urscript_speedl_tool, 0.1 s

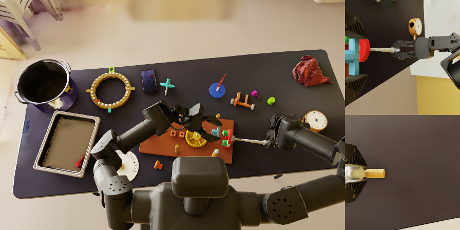R 465 1297 386, -1 100 -7, -14 -7 -99, 24. L 199 1170 404, 85 50 -17, -16 -5 -99, 66. Camera 1351, -2 92 39, 100 2 0

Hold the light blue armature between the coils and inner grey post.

speedl(in_tool([0.000, 0.000, 0.000, 0.00, 0.00, 0.00]), a=5) # right
rq_move(255) # right
speedl(in_tool([-0.158, -0.079, 0.182, 0.10, -0.02, -0.10]), a=5) # left
rq_move(196) # left
